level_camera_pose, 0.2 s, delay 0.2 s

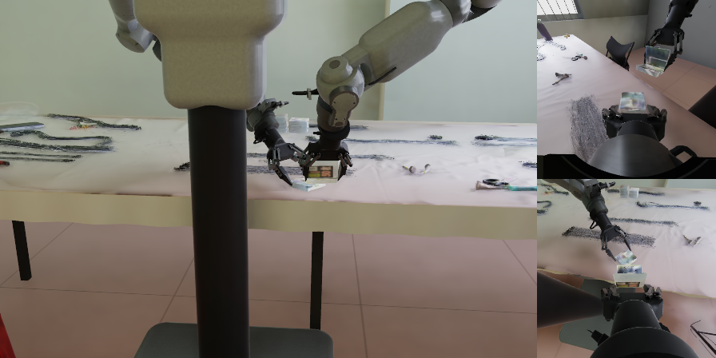R 129 400 1285, -6 83 55, 100 1 9, 78. L 90 452 1439, 54 64 -55, -71 0 -70, 88. Camera 465, 0 30 95, 100 0 0
R532600571494583555600501509078 L522613610554564445429500430088

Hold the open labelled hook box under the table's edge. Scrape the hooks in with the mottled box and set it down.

R536602577480577561595500532072 L518605615554564445429500430082
